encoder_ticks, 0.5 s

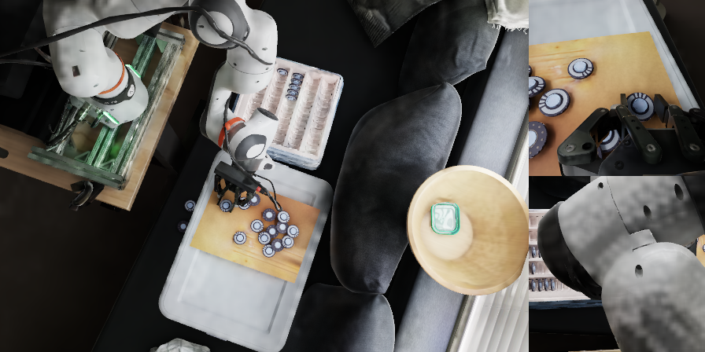R joints 36 64 -32 -128 -46 158 -20, 367 -167 -161, -14 -74 -65, -99 16 3, 41. Camera 553 -318 1200, -7 20 -98, 94 34 0
2459,2776,1679,587,1520,3851,1825,41

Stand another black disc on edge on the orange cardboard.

2162,2532,1748,441,1469,4049,1536,2
